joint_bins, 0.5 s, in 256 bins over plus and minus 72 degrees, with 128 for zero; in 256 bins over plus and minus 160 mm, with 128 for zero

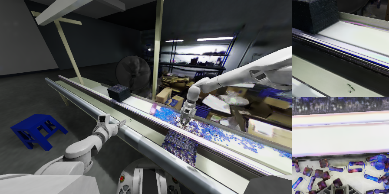R joints 41 -41 -148 -78 7 27 47, 386 -306 138, 0 0 -100, 59 81 0, 12. L joints 110 0 -2 -162 -1 60 -1, 311 239 256, 89 0 -46, 0 -100 0, 118. Base. Camera -116 26 709, 86 0 -51, 0 -100 0

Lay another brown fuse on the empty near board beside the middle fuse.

128 128 128 128 128 128 128 0 128 128 128 128 128 128 128 252 128 128 128
